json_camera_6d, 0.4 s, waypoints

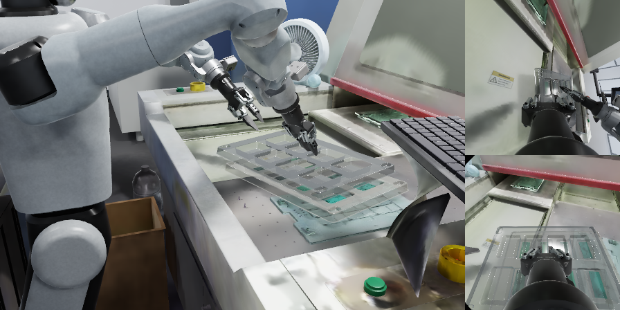R 214 -10 1193, 47 65 60, 59 28 -76, 21. L 76 -93 1325, 62 74 -25, 29 -52 -81, 42. Camera 555, -1 -93 -37
{"right": {"position": [0.214, -0.010, 1.193], "rotation": [0.659, -0.708, 0.253, 0.591, 0.279, -0.757], "gripper": 0.021}, "left": {"position": [0.076, -0.093, 1.325], "rotation": [0.726, -0.429, 0.538, 0.291, -0.516, -0.805], "gripper": 0.042}}

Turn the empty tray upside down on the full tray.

{"right": {"position": [0.212, 0.003, 1.199], "rotation": [0.659, -0.706, 0.260, 0.594, 0.276, -0.756], "gripper": 0.040}, "left": {"position": [0.069, -0.077, 1.335], "rotation": [0.751, -0.359, 0.554, 0.254, -0.617, -0.745], "gripper": 0.049}}
